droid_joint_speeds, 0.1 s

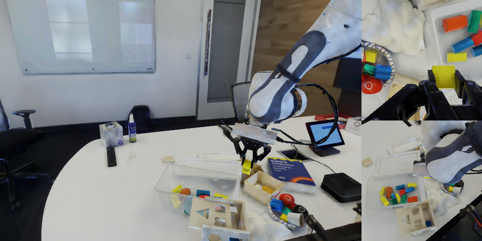R joints 26 13 -8 -142 6 157 57, 462 148 238, 3 3 -100, 71 70 4, 29. Camera -141 615 676, 89 -29 -36, -30 -95 3

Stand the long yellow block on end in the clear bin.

[-0.01, 0.70, 0.17, 0.84, 0.01, -0.12, -0.30, 1.00]
